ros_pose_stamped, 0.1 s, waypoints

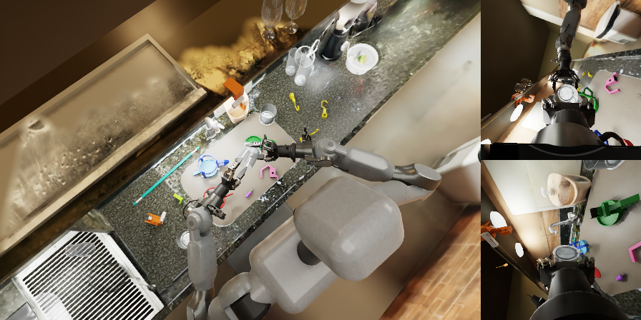R 396 -120 197, 67 70 -26, -34 -3 -94, 85. L 366 -66 202, 25 -97 -6, -34 -3 -94, 78. Camera 132 133 1272, 23 -18 -96, -62 -79 0
right_pose: {position: {x: 0.3956, y: -0.1203, z: 0.1975}, orientation: {x: -0.698, y: 0.378, z: -0.162, w: 0.586}}
right_gripper: {position: 0.0854}
left_pose: {position: {x: 0.3658, y: -0.0664, z: 0.2019}, orientation: {x: 0.212, y: -0.695, z: 0.686, w: 0.030}}
left_gripper: {position: 0.0776}

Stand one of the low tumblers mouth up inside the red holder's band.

right_pose: {position: {x: 0.3919, y: -0.1251, z: 0.1975}, orientation: {x: -0.700, y: 0.378, z: -0.161, w: 0.583}}
right_gripper: {position: 0.0857}
left_pose: {position: {x: 0.3658, y: -0.0664, z: 0.2039}, orientation: {x: 0.210, y: -0.696, z: 0.685, w: 0.034}}
left_gripper: {position: 0.0368}
